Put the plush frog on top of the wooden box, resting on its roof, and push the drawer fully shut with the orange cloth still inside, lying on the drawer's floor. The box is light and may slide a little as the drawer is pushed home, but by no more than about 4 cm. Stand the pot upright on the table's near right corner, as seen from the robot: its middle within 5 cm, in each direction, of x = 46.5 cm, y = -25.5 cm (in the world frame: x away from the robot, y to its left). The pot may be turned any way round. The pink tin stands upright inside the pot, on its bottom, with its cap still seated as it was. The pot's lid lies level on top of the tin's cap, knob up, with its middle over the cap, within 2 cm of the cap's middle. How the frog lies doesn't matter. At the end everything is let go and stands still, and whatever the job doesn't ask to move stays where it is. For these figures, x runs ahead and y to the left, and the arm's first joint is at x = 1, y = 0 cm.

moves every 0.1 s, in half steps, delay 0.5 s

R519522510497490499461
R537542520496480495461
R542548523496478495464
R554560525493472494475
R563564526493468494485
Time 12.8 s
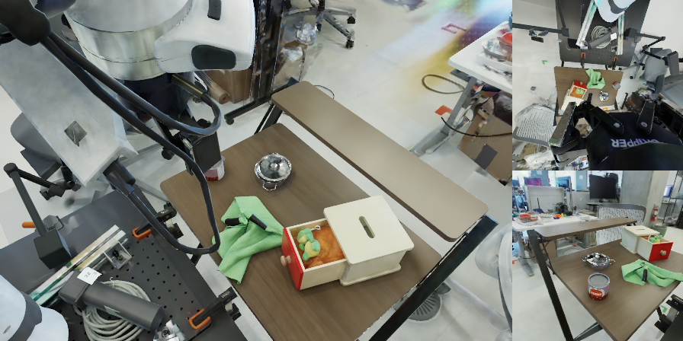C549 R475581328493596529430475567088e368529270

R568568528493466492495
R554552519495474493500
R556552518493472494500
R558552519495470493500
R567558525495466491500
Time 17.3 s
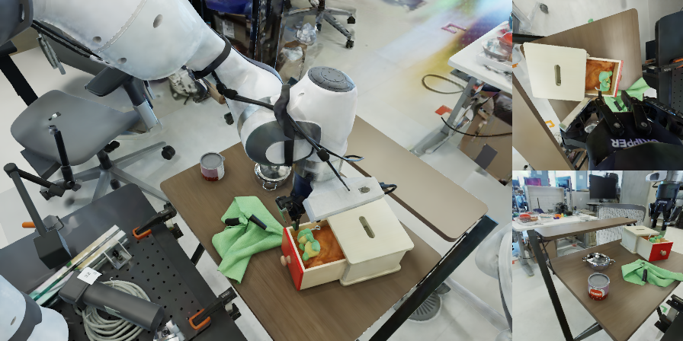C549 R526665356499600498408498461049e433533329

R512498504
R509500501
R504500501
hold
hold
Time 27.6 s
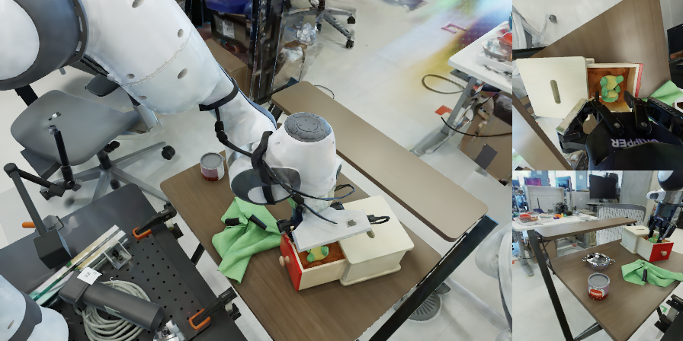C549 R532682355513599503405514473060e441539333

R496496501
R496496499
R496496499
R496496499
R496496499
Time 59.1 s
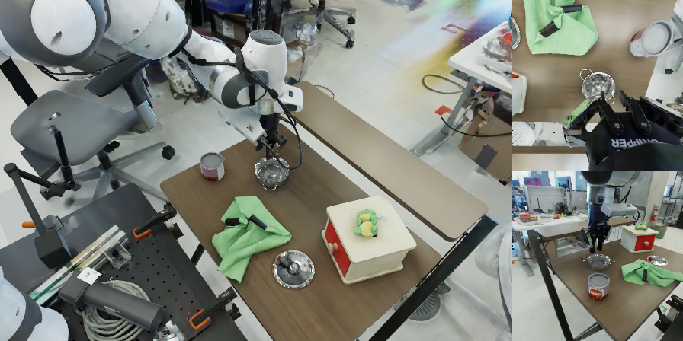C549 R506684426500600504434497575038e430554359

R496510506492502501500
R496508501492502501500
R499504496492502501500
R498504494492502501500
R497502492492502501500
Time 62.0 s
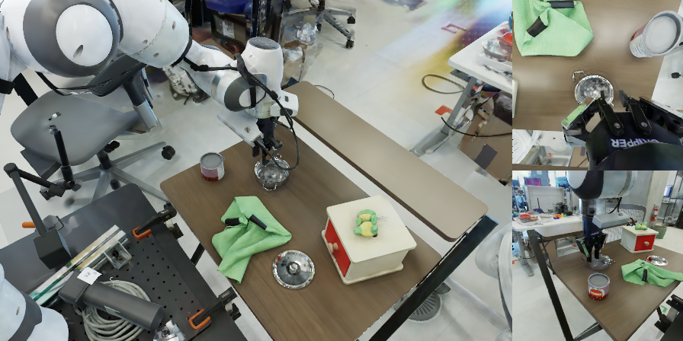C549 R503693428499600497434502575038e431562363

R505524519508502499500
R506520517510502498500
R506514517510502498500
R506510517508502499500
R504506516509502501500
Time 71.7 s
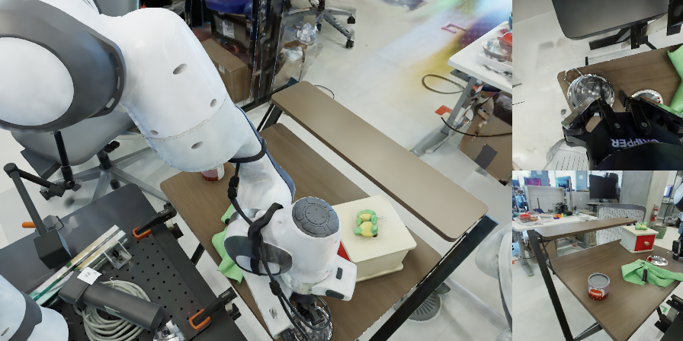C549 R522700324500600500457500590043e450545327

R415456587498512507500
R429474556498510507500
R436482551496510508500
R438484552496512506500
R436482564496512506500
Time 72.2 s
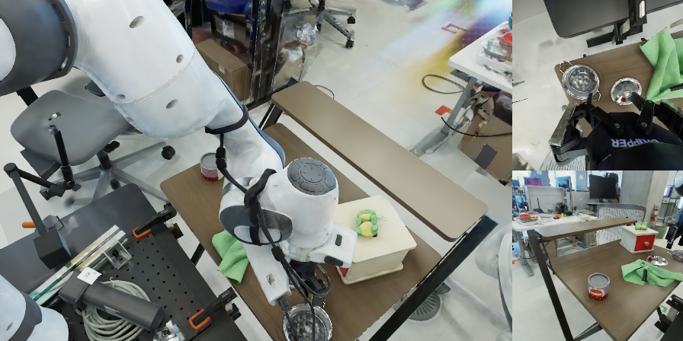C549 R521686335503600501459501591088e441538329

R441484555498510505500
R440484558498510505500
R440486558498510505500
R437486566498512505500
R443488553498510505500
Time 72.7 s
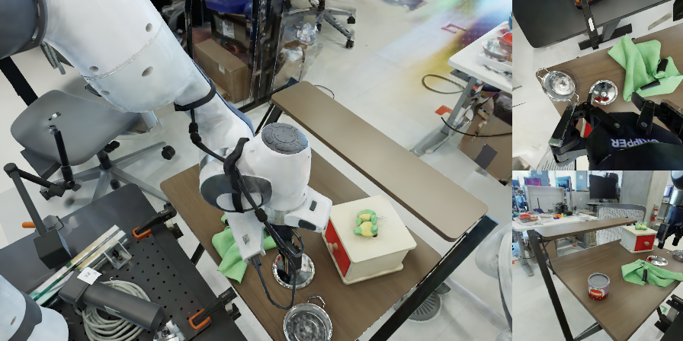C549 R512683350502600501464500593088e433534332

R442488557498510505500
R441490560496510506500
R438490569496510506500
R445490559495508504500
R446490562495510504500
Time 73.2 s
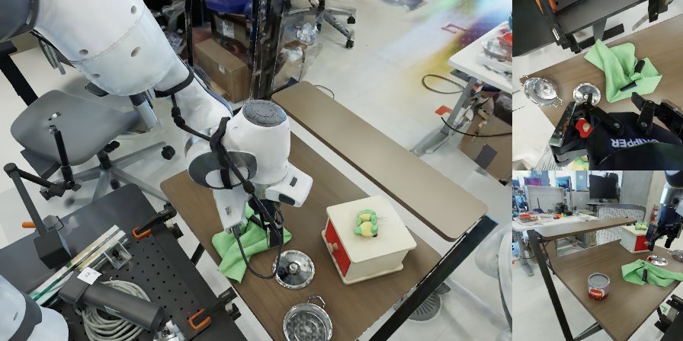C549 R504683364502600501468499595088e429533335

R449490565495510504500
R448490572496512506500
R456492559496510506500
R456496561495510504500
R455500563493510505500
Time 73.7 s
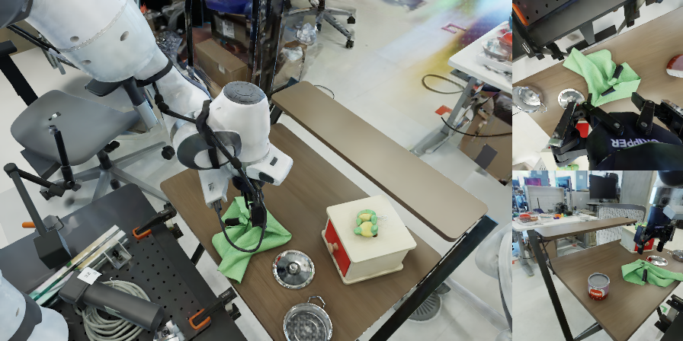C549 R496682377502600501472499596088e424533339

R451502571493510505500
R457504558492508503500
R459504562492510503500
R459504562492510503500
R456504572491512503500
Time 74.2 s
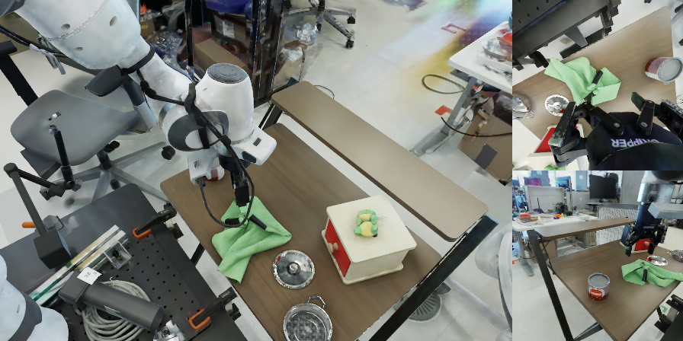C549 R489681390502600503477498597088e421534342

R462504559491510503500
R461504561491510503500
R464506558492510503500
R465506555492508501500
R467506550492508501500
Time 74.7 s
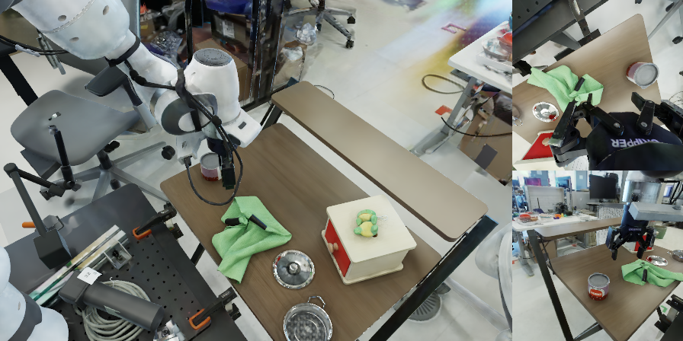C549 R481681403501600503481497598088e417535346

R473506536490508502500
R478508527490506502500
R483510519490506502500
R487512516492504501500
R487512511492504501500
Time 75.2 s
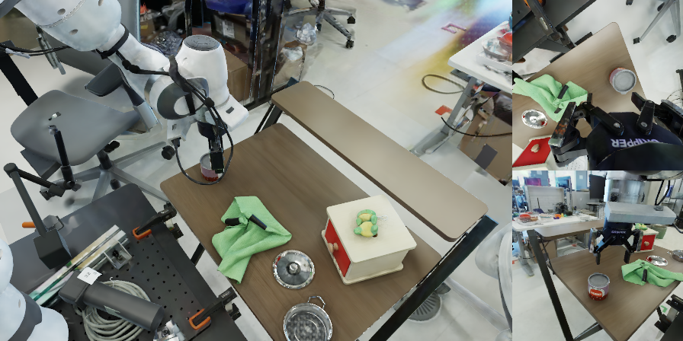C549 R474681416501600504485496599088e415538351

R486512509492504503500
R486512509492506503500
R485510512492506503500
R484508510492506503500
R487506505492504503500
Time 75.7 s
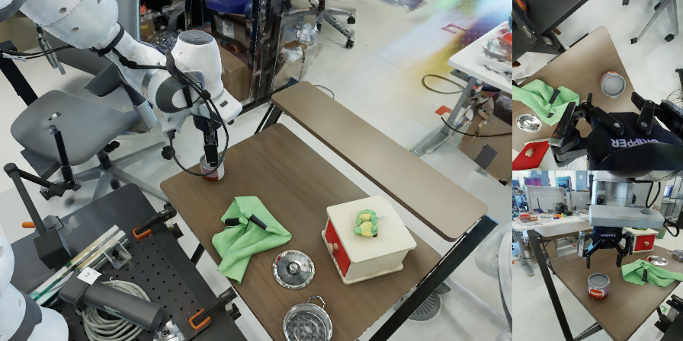C549 R471682423501600503487497599088e413540354

R489504500492504503500
R490502497492504503500
R490500495492504503500
R490500495492504503500
R492500496494502500500
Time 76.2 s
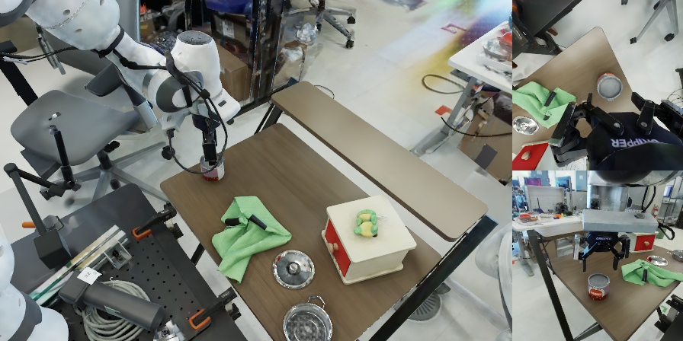C549 R470684425501600503488497599088e413542356

R499500496
R502500495
R504500494
R503500497
hold
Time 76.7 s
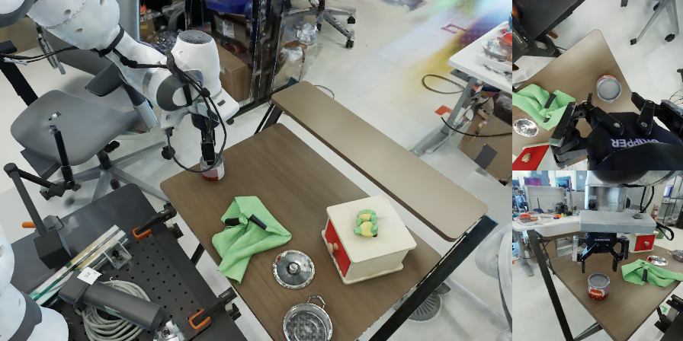C549 R469685426499600501489499599088e413542356

hold
hold
hold
R500518500
R500532500
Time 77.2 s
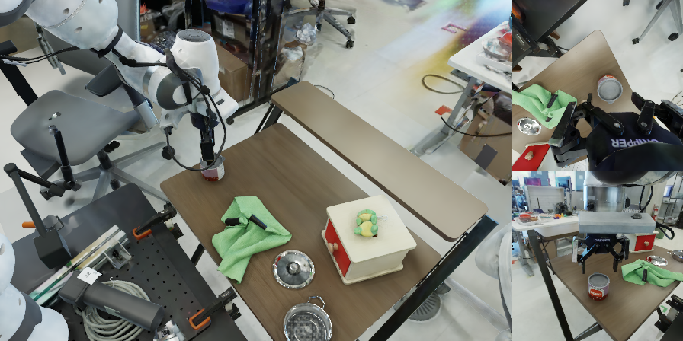C549 R469685425500600499490501599088e412543357

R502542499
R501544504
R502540510
R503536514506502500500
R504530516509502501500
R505524513509502501500
R505522513509502501500
R505522513509500501500
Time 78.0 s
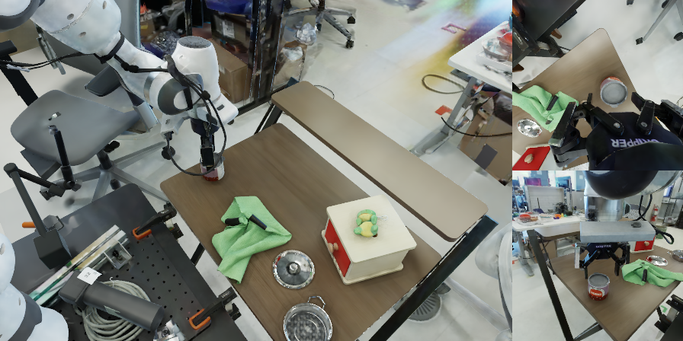C549 R468689423500600496489504599088e412545359

R505522513509500501500
R504518511509500501500
R504512511507500502500
R504508511507500502500
R503504514509500501500
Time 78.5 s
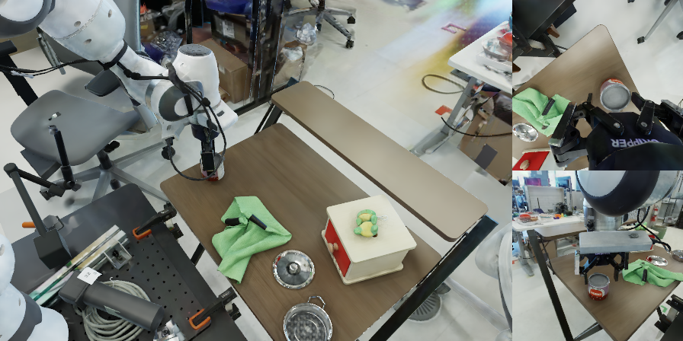C549 R468694423500600496490504599088e413548361

R502504512509500501500
R502504510507500502500
R503504508507498502500
R503502503
hold
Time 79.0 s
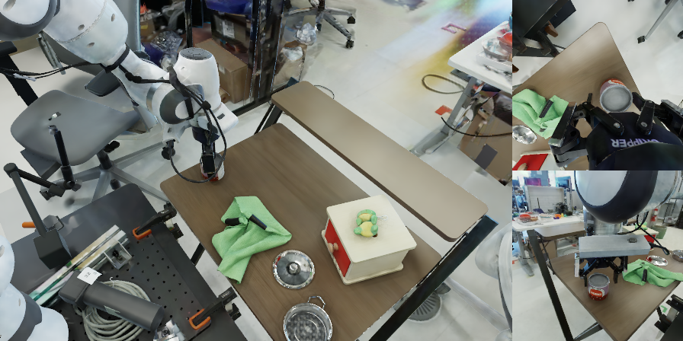C549 R469696424501600496490504599088e414549362

hold
hold
R496500499
R497500497
hold
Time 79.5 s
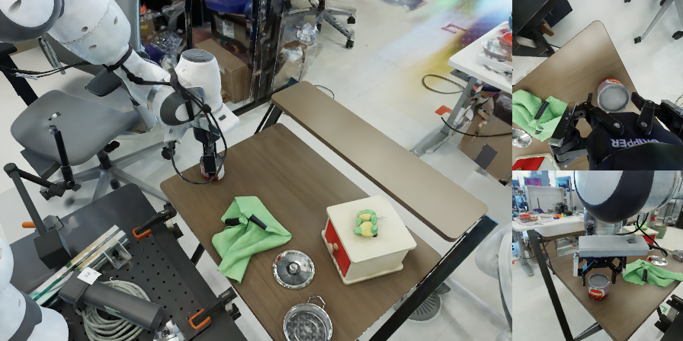C549 R469696425500600500490500599088e415549362

hold
hold
hold
hold
hold
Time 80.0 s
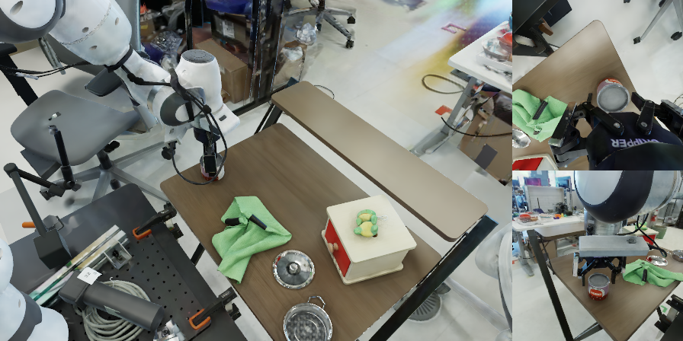C549 R469696425500600500489500599088e415549362

hold
R500498500500500500460
R500498500500500500460
R500498500500500500460
R500498500500500500460
R500498500500500500460
R500498500500500500460
R500498500500500500460
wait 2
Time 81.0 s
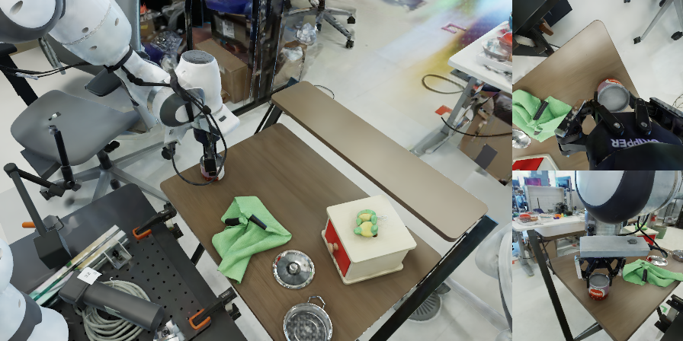C549 R469696425500600500490500599065e415549362

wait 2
R503464490
R508428482
R517418460498498501490
R521418435
R525428416495494504490
R516452426495494504490
R517466424495494504490
